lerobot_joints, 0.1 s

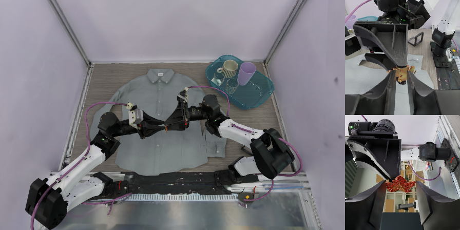R joints 29 78 36 41 -60 88, 191 -6 254, 0 100 -1, 3 -1 -100, 45. L joints -35 59 34 29 51 -3, 183 16 272, 7 -100 4, -100 -7 0, 16. Camera -158 -7 980, 47 -3 -88, -10 -99 -2
{"right_j1.pos": 28.7, "right_j2.pos": 77.6, "right_j3.pos": 35.8, "right_j4.pos": 41.4, "right_j5.pos": -60.3, "right_j6.pos": 87.5, "right_grip.pos": 51, "left_j1.pos": -35.1, "left_j2.pos": 59.2, "left_j3.pos": 34.5, "left_j4.pos": 28.5, "left_j5.pos": 50.9, "left_j6.pos": -2.8, "left_grip.pos": 18}

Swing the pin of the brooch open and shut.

{"right_j1.pos": 28.7, "right_j2.pos": 78.0, "right_j3.pos": 36.1, "right_j4.pos": 41.9, "right_j5.pos": -61.2, "right_j6.pos": 87.6, "right_grip.pos": 23, "left_j1.pos": -35.3, "left_j2.pos": 59.0, "left_j3.pos": 34.5, "left_j4.pos": 27.4, "left_j5.pos": 49.9, "left_j6.pos": -2.5, "left_grip.pos": 19}
